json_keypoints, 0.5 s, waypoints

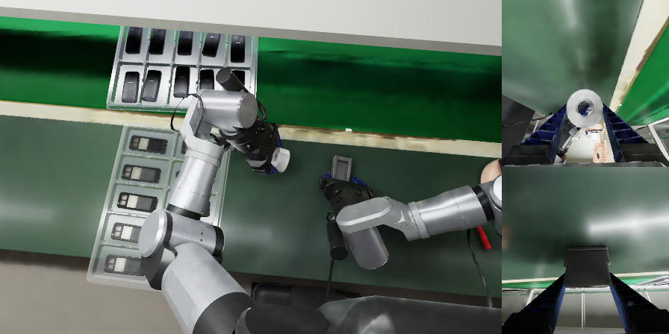R 355 13 22, 57 -7 -82, 12 99 0, 71. L 371 201 86, -5 -42 -91, 99 -12 0, 63. Camera 126 251 876, 26 2 -96, 9 -100 0
{"right": {"points": [286.7, 20.8, 119.8, 349.7, -32.4, 21.5, 360.6, 57.6, 21.6]}, "left": {"points": [377.2, 251.6, 195.2, 412.4, 196.1, 86.5, 329.7, 206.5, 86.4]}}

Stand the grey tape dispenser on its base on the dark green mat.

{"right": {"points": [272.2, 17.3, 153.1, 332.9, -42.2, 54.2, 346.1, 59.0, 54.1]}, "left": {"points": [377.2, 197.4, 190.9, 392.2, 144.7, 82.1, 350.3, 150.0, 81.9]}}
